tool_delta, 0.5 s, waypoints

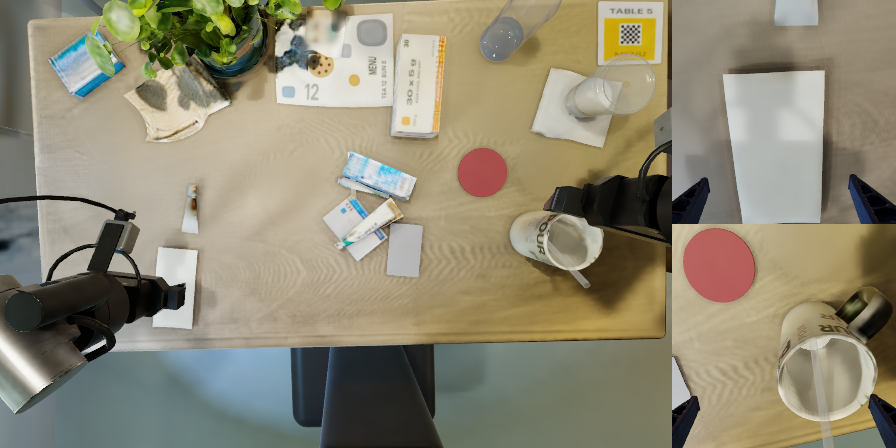R 320 495 -12, 1 100 3, 97 0 -25, 102. L -317 621 -129, 1 100 3, 99 -1 -11, 83. Camera 699, -2 100 -5, 100 2 0

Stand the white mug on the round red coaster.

R468541501500497496501 L500500500500500500501
